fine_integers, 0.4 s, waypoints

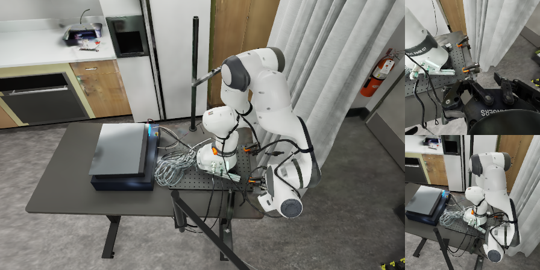R 206 -212 162, 11 66 -74, 96 -25 -8, 64. Camera -116 -743 1155, -1 64 -77, 100 2 0
20590,-21240,16211,-20357,-15228,-7082,6414

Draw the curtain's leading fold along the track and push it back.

35244,-12556,18278,-20838,-13107,-10176,6338
